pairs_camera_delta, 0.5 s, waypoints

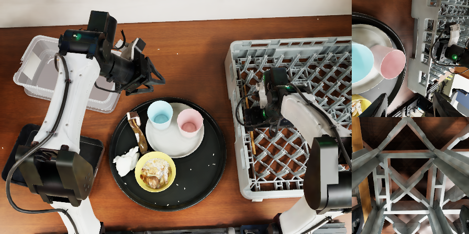R 278 21 921, 6 28 96, 100 -9 -4, 89. L -53 -84 747, 70 23 67, 70 -35 -62, 43. Camera 902, 0 -36 -93

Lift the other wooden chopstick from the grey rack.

R: position x=+21 y=-26 z=-23 rotation rx=-0.1 ry=+10.3 rz=-2.5 grip=+1 | L: position x=+0 y=+0 z=+0 grip=+1
